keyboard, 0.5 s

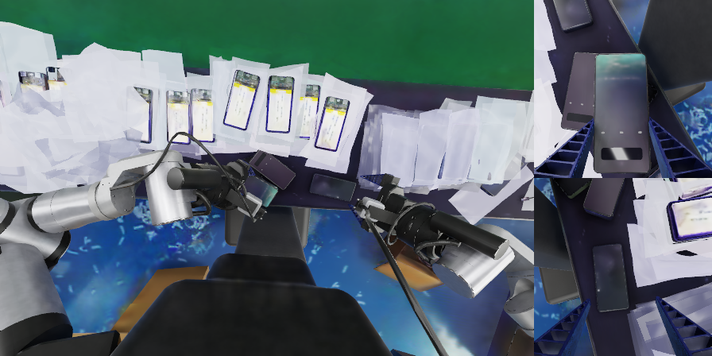R 242 611 -186, -45 88 14, 31 1 95, 84. L -61 630 -170, 44 86 -25, -50 0 -86, 65. Camera 716, -1 97 -23, 100 1 0

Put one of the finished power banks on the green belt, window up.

L> r10 w12 q2 x13
